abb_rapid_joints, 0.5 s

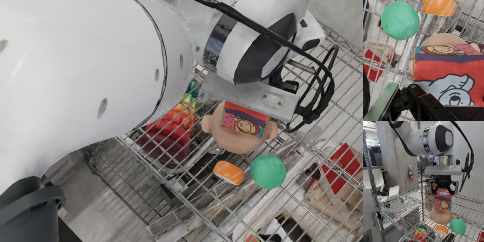R joints -16 48 16 -85 -18 130 -16, 711 -43 116, -2 -2 -100, -38 92 -2, 70. Camera 338 -246 837, 32 33 -89, 71 -70 0
MoveAbsJ [-16.0,48.1,16.3,-84.9,-17.9,129.5,-15.6], vmax, fine, tool0;
g_MoveTo 69.9;

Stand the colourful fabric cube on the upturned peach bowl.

MoveAbsJ [-15.7,50.1,16.6,-83.4,-17.4,131.0,-15.6], vmax, fine, tool0;
g_MoveTo 28.9;
